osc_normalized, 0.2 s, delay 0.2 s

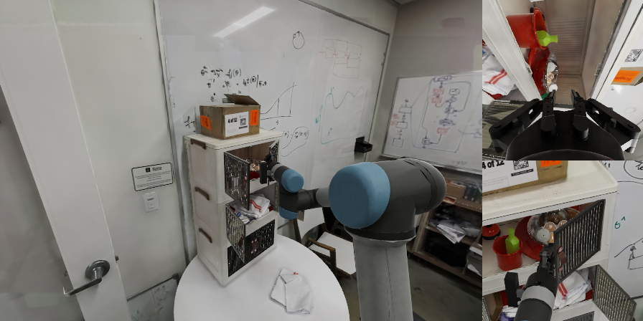R 730 -43 693, 96 -26 -10, 10 -2 100, 34. Camera -17 497 1009, 84 -45 -31, -47 -88 -1

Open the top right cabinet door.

[-0.050, -0.054, -0.001, 0.002, 0.012, 0.025, 0.21]
